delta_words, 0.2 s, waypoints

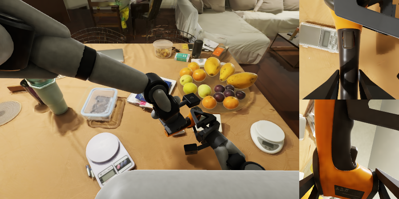R 167 449 345, -48 3 88, -23 -97 -9, 72. L 93 457 311, 35 92 18, 45 0 -89, 26. Base. Camera 591, 0 71 70, 100 0 0

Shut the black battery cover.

R left 3 up 6 ccw 1 tipleft 1 close 41 L right 5 down 4 away 3 tipleft 1 close 5 B500500500
